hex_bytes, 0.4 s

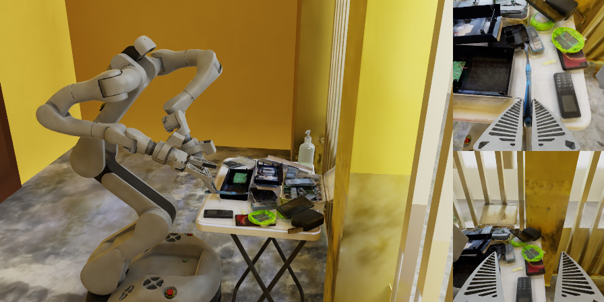R -56 647 1526, 92 38 -8, -9 1 -100, 119. L -57 772 1644, 45 89 -4, -10 1 -99, 15. Camera 843, 0 34 94, 100 0 0

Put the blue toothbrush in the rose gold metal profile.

80080080080080080002CA2A6366396E27F4A20E97
